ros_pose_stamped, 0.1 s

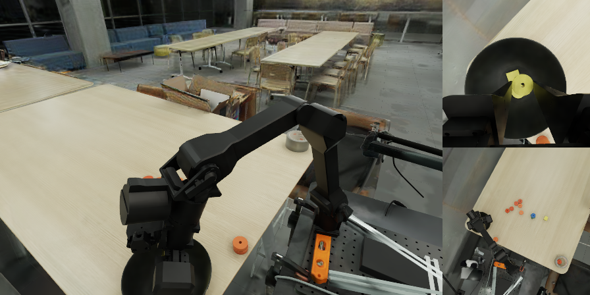R 340 293 72, 30 14 -94, 42 -91 0, 31. Camera 159 538 515, 23 -82 -52, -96 -27 0
pose: {position: {x: 0.3396, y: 0.2929, z: 0.0720}, orientation: {x: -0.962, y: -0.214, z: -0.164, w: 0.037}}
gripper: {position: 0.0310}

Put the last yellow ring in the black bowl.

pose: {position: {x: 0.3435, y: 0.3116, z: 0.0473}, orientation: {x: -0.958, y: -0.230, z: -0.168, w: 0.040}}
gripper: {position: 0.0000}
